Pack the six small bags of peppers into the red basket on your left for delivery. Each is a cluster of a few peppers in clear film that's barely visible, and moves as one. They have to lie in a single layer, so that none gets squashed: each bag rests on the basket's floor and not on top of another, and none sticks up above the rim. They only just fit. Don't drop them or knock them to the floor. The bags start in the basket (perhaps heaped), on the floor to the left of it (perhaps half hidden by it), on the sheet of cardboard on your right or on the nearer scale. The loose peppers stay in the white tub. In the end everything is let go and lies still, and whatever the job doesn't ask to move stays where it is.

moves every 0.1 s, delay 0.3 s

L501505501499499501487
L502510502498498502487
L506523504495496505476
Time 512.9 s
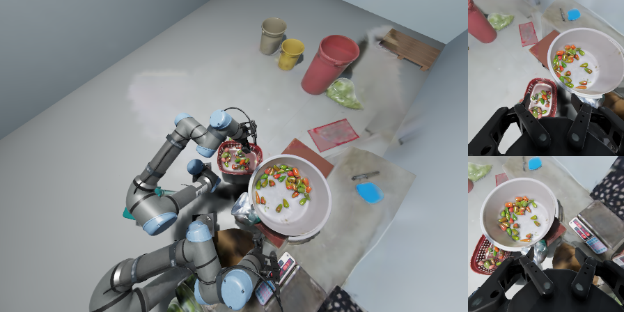C572 R535685195544590504509500400088 L523679327548587506509502400088

L508533506493495506488
L512549509491492509476
L512558511491491511487
L514569512490489513488
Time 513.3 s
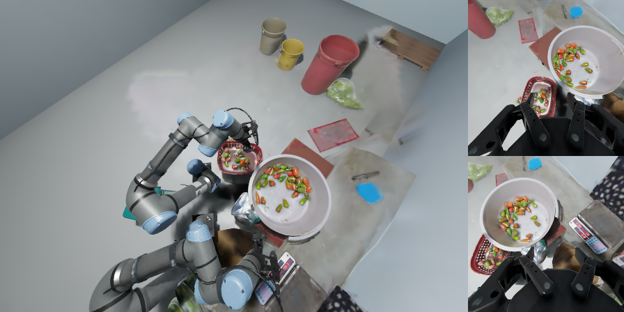C572 R535685195544590504509500400088 L524684328545589505512499401068

L514574514490488514500
L514578515492487514500
L512579515493487515500
L510579514494487515500
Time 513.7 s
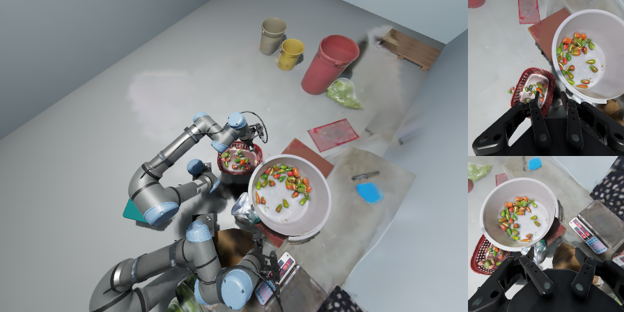C572 R535685195544590504509500400088 L529706332532595498525490404050

L508579514494487515500
L507579512495488516500
L506580511495489518500
L505579505496490521500
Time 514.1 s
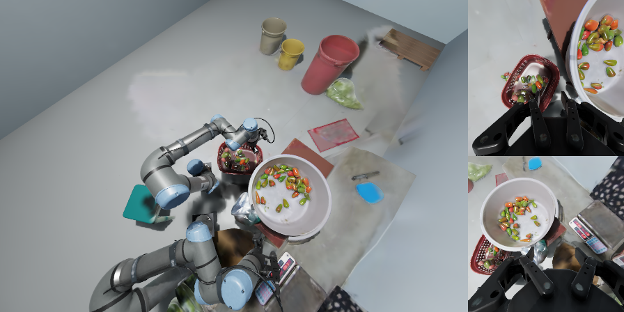C572 R535685195544590504509500400088 L534737338513599493545488411050

L505578502498491523500
L502575496500493525500
L499573493501495526500
L494564489501498523500
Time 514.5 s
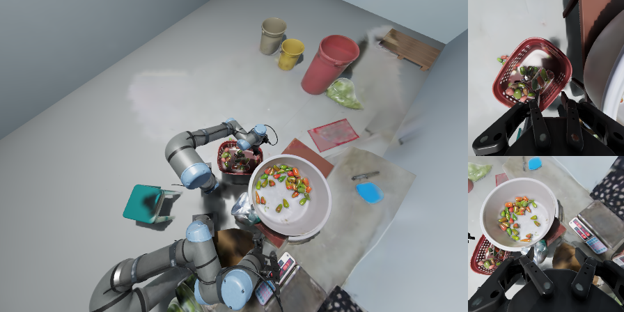C572 R535685195544590504509500400088 L535766340489599488558497419050

L492557488502499520500
L491542490502500514500
L492533492502500510500
L493519495501500504500
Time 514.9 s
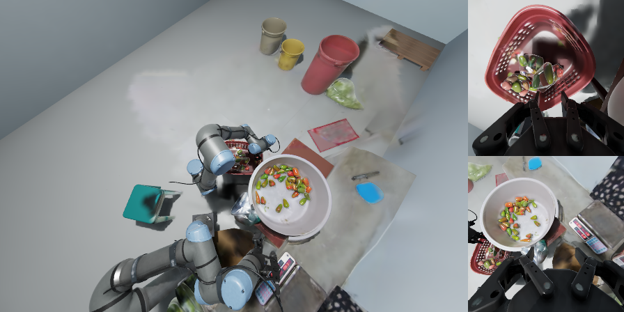C572 R535685195544590504509500400088 L534788338463592488560514421050

L496513498
L498505499
L499503500
hold
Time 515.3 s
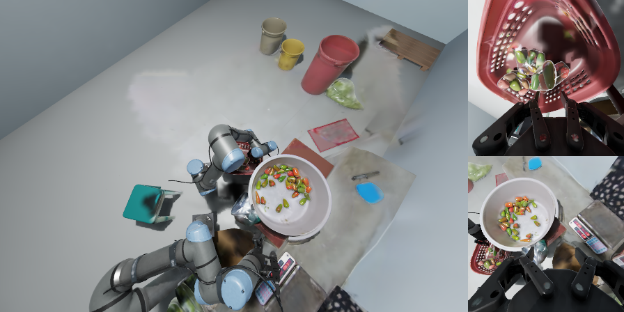C572 R535685195544590504509500400088 L531799335454588490558522422050

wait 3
L500501501499500502500
L501501501498500503500
L503501501497500504500
L504502501497501503500
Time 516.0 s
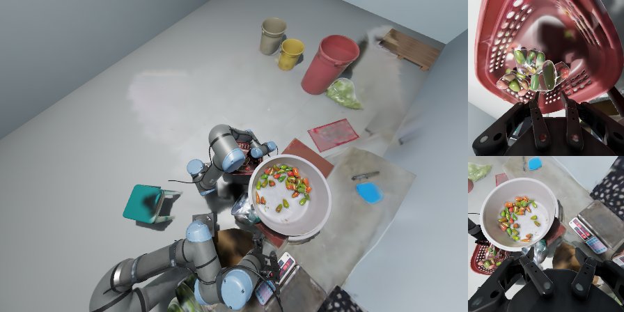C572 R535685195544590504509500400088 L531800335453588490558522422050

L503504501497501503500
L501505501498501503500
L496509499
L493512498
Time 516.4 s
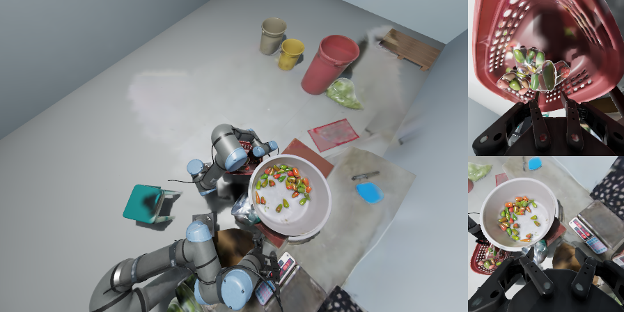C572 R535685195544590504509500400088 L532801336449585487557522420050

L490517497
L488519497
L488519497
L488518497
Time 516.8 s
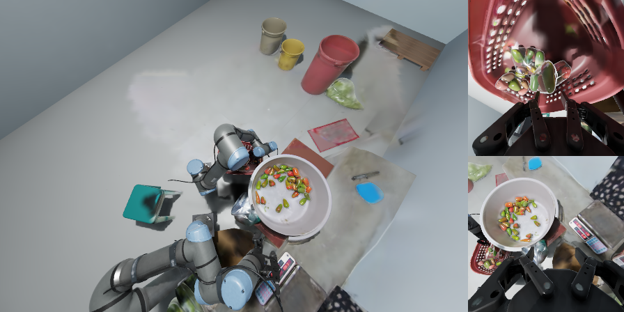C572 R535685195544590504509500400088 L530805335448584486556522420050

L491515498
L492512498
L495507498
L497504499
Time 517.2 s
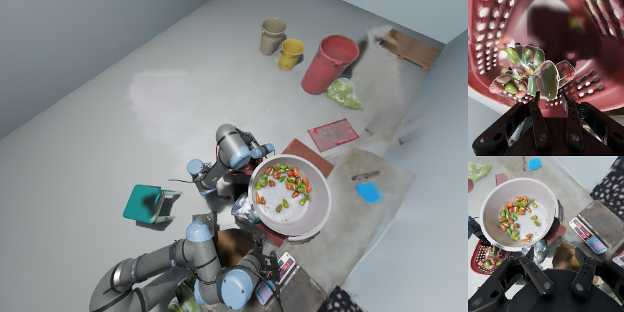C572 R535685195544590504509500400088 L526811334447584486556522420050

L499502500
hold
L500500500500500500460
L500500500500500500460
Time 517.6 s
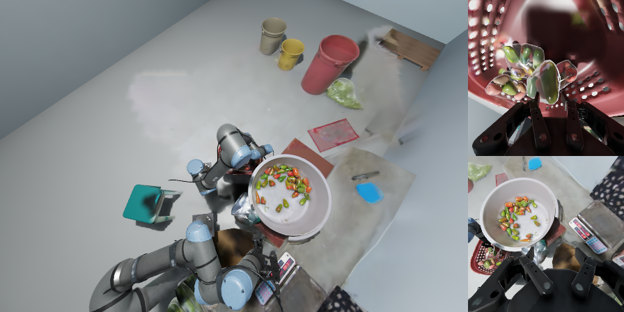C572 R535685195544590504509500400088 L524813334447584486556522420050

L500500500500500500460
L500500500500500500470
L500500499499500500473
L500500499499500500473
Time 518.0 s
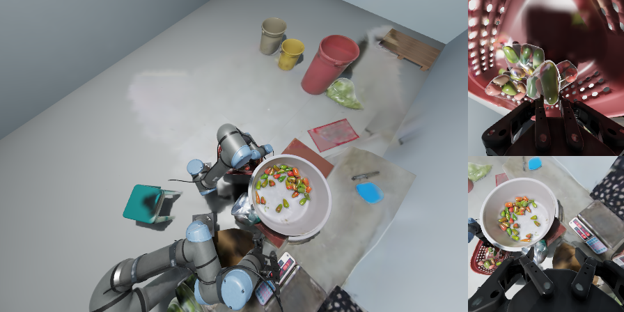C572 R535685195544590504509500400088 L524813334447584486556522420029

L500500499500500500473
hold
hold
hold
